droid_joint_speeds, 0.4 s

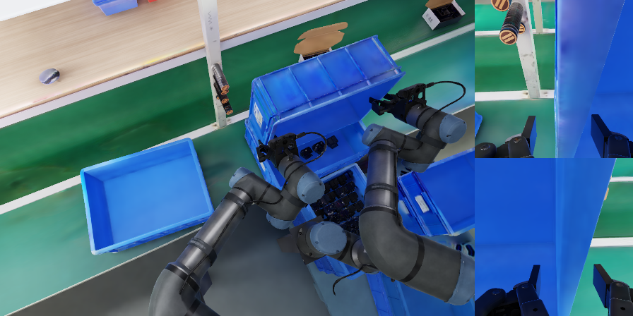R joints -136 -85 -118 -25 125 -33, 390 -691 350, 79 -1 -61, -1 -100 0, 53. L joints -147 -103 -97 -35 131 -44, 395 -226 353, 79 -1 -61, -1 -100 0, 53. Camera 91 20 1270, 29 -12 -95, -39 -92 0

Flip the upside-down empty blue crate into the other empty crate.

[0.01, -0.02, -0.02, 0.07, 0.00, 0.02, 0.40, 0.01, -0.02, -0.02, 0.08, 0.01, 0.02, 0.39]
